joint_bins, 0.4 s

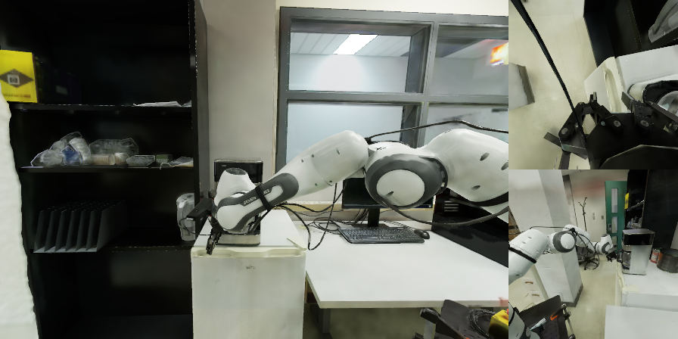R joints 29 58 -14 -66 9 145 160, 815 280 35, 39 5 -92, 59 -78 21, 60. Camera 150 648 443, 75 -65 -14, -66 -76 1

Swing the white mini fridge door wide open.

137 133 113 130 151 128 117 175
